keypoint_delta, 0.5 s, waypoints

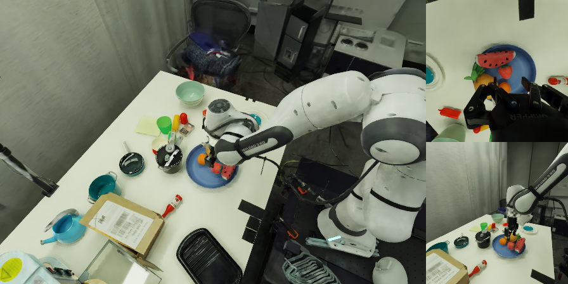R 17 848 482, 0 100 0, -59 0 -80, 70. Camera 955, 0 83 56, 100 0 0

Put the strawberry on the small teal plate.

R502581499499499496504500504
